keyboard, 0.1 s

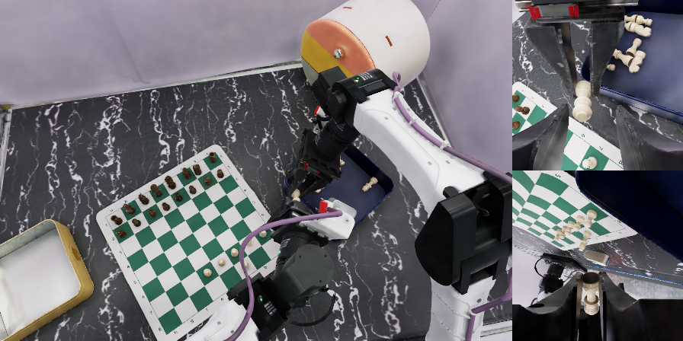R 85 633 237, -42 88 -24, 89 34 -32, 16. L 83 621 192, 27 28 92, 87 35 -36, 45. Camera 754, 0 92 40, 100 0 0

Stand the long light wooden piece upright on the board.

R> x16 L> r1 z2
